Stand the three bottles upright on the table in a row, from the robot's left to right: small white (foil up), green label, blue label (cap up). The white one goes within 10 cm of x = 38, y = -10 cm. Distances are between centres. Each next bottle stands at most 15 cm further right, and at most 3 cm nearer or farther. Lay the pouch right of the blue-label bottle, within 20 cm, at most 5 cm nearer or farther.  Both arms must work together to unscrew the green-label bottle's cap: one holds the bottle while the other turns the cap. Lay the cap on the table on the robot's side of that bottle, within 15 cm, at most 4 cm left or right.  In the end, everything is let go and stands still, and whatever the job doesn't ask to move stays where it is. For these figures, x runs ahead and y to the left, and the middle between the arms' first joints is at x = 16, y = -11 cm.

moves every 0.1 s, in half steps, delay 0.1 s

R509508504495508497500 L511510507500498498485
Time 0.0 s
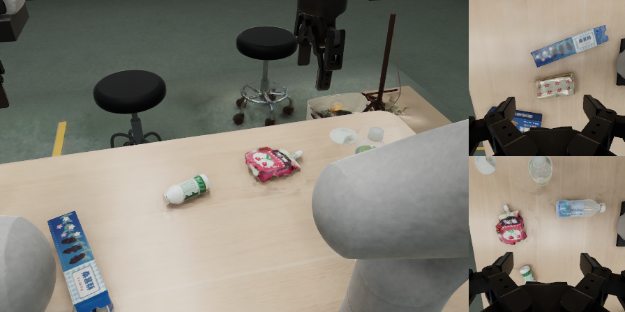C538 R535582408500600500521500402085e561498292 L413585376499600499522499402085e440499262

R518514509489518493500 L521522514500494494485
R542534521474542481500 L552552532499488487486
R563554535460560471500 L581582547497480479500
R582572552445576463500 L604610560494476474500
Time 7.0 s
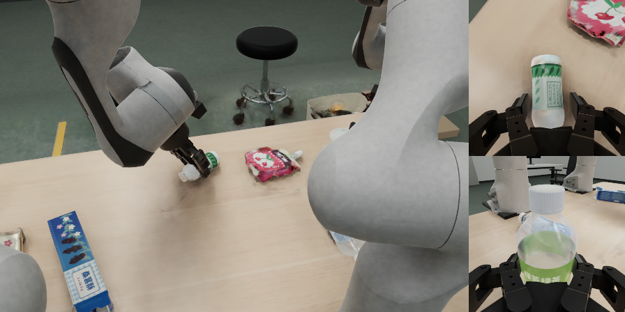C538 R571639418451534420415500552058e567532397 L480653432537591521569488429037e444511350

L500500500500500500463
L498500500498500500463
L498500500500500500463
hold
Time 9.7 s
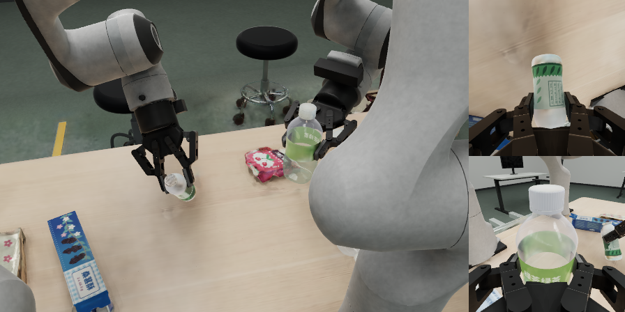C538 R526616401442531425421501561058e553505374 L473634394531572438595472515037e445507345

R343510412507522498490 L488492418416452522490
R354528415507522498490 L494498428423456518490
R384560427505520497490 L500514451445468515490
R409586437503518497490 L504526468460476510490
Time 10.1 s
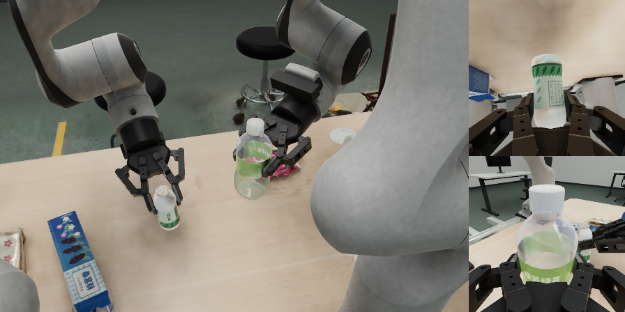C538 R504619391437532430426500567058e548502368 L469635381541547422590493543037e444514353

R441594456503516497490 L509532488478486507490
R462596470502512499490 L511532499486492505490
R480586482502510500490 L512524503493496504490
R488574489501508502490 L513520507495496503490
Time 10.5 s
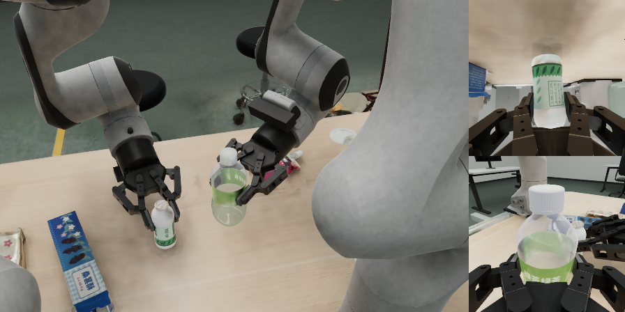C538 R497631386435534432429502570058e545504371 L469641379543541420588499547037e444519358

R491560494501506502490e476530537 L513512505
R490548498503506503490e478526529 L513508505
R489538501504504501490 L513504505
R489530501 L513504505
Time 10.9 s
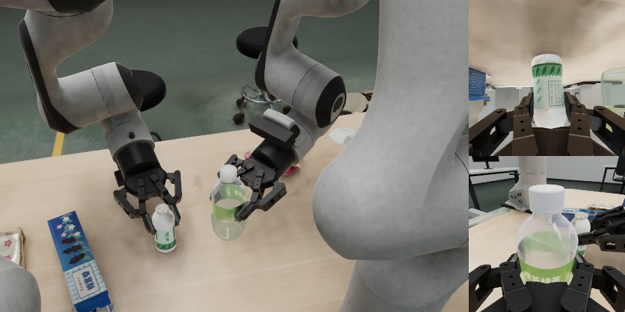C538 R497637385434533433429502571058e543508376 L469642379543541420588499547037e444521359

R491522502504504501490 L513504505
R491518502504506501490 L513504505
R494514500504506501490 L513504505
R494514499504506501490 L512504503
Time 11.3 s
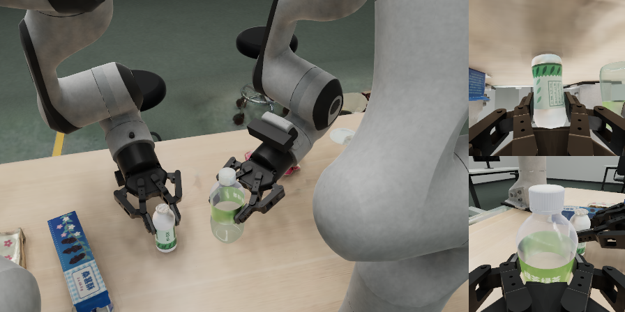C538 R497638385434533432429502570058e542509377 L469642379544541420588499548037e444521359

R494514499504506501490 L510504502
R494514499504506501490 L506504501
R495512495 L502504500
R498510493
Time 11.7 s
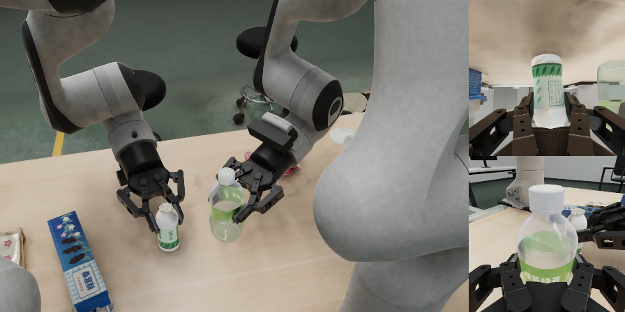C538 R496639386432533434430500572058e542509378 L471642380544540420588500548037e444521360

R500506492
R502500492
R501500494
R502500492
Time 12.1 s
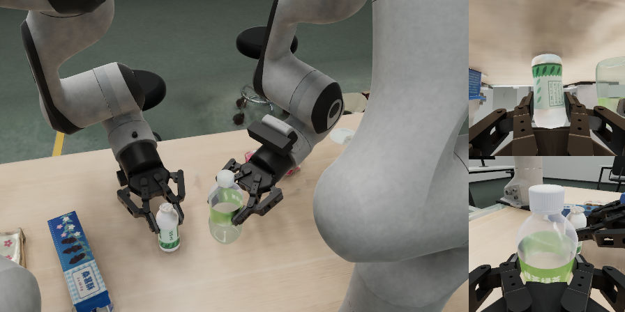C538 R496640386432533435431500572058e541509378 L471642380545540420587500549037e444521360

R502500492
R502500492 L500502500500500500533
R502500492 L500502500500500500533
R502500492 L500502500500500500533
R502500492 L499500498500500500525
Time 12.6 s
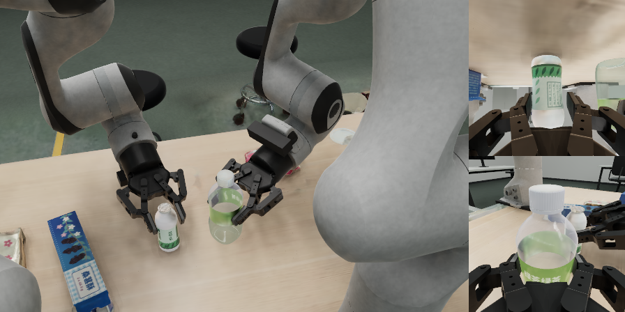C538 R496640386432533435431500572058e541509378 L471644380545541420587500549058e444521360

R502500492 L499494498500502500512
R502500492 L498490500
R502500492 L500488502
R501500494 L498488500
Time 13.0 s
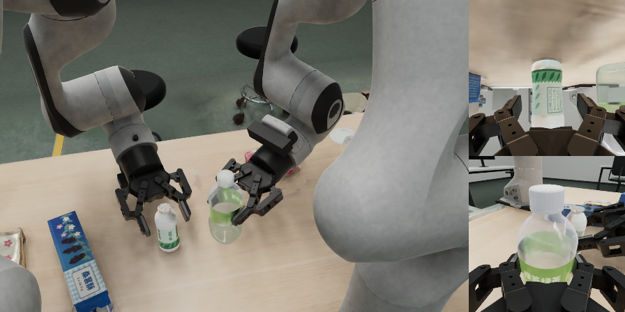C538 R496640386432533435431500572058e541509378 L471644380544541420587500549070e444522360

R501500494 L499488498
R501500494 L497488495
R501500494 L497490495
R501500494 L497490495
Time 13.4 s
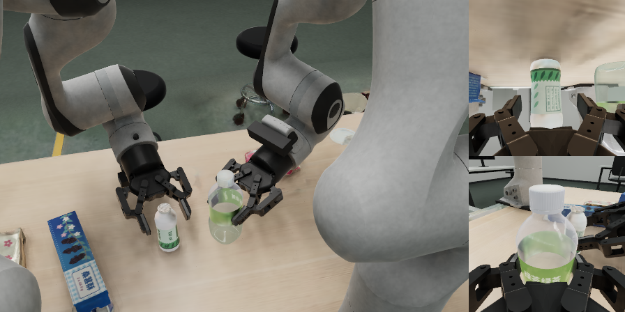C538 R496640386432533435431500572058e541509378 L471644380544540420587500549070e444522360

R501500494 L497492495
R501500494 L497494497
R501500494 L490490506
R501500494 L484486514
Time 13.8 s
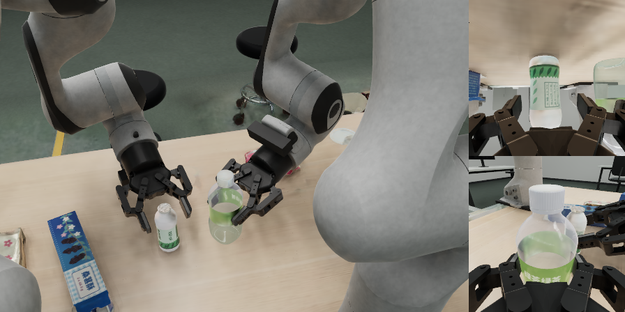C538 R496640386432533435431500572058e541509378 L471642380545540420587500549070e444521360

R501500494 L472472536
R501500494 L461460556502504500500
R501500494 L459448564507514496482
R501500494 L463442565513526491482
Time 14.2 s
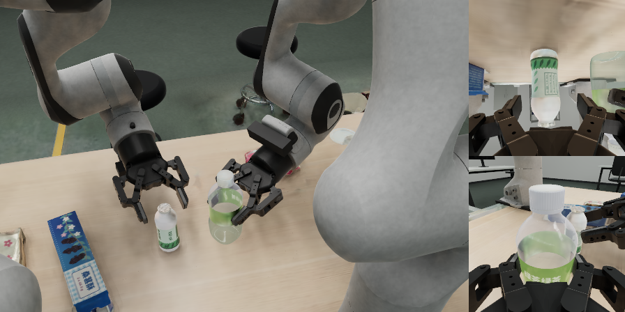C538 R496640386432533435431500572058e541509378 L468637385544541420588498547069e443520359

R503500495 L477436548523544483483
R503500495 L494432533533560475500
R503500495 L510428517541576467500
R503500495 L521422505547588462500
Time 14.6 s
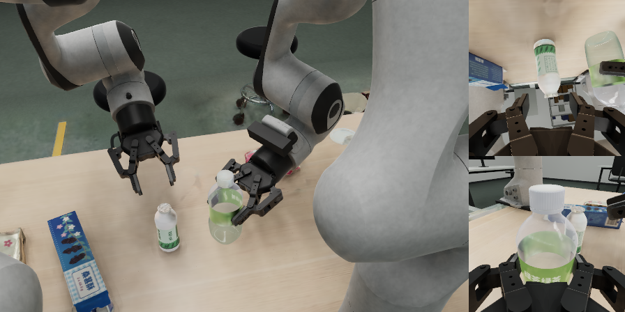C538 R496640386432533435431500572058e541509378 L465627392528548417596484524052e443517356

R503500495 L525420498550594459500
R503500495 L526420496552596460500
R503500495 L529432493554594458500
R503500495 L528440487552594458500
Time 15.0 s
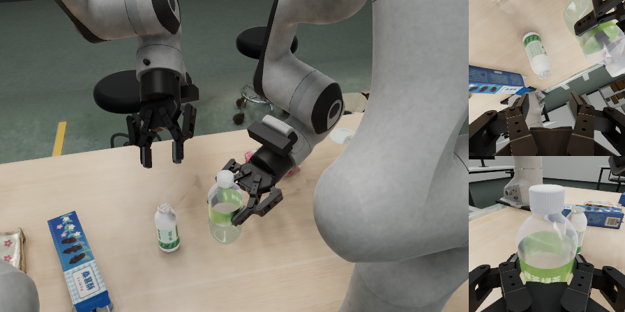C538 R496640386432533435431500572058e541509378 L470613394501566425590466472052e445507344

R503500495 L536460482552594458500
R503500495 L542474480552596458500
R503500495 L555494477552596458500
R503500495 L566508476552596460500
